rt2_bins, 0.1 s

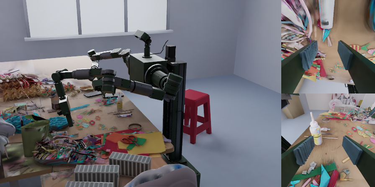R 326 -118 96, -7 93 -36, 100 8 1, 62. L 653 223 75, -18 17 -97, -14 -98 -14, 43. Base. Head 0 49. Camera 859 1838 835, -35 -87 -34, -93 37 0

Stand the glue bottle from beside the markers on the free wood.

0 128 128 128 128 128 128 71 128 128 128 128 128 128 129 132 128 128 128 128
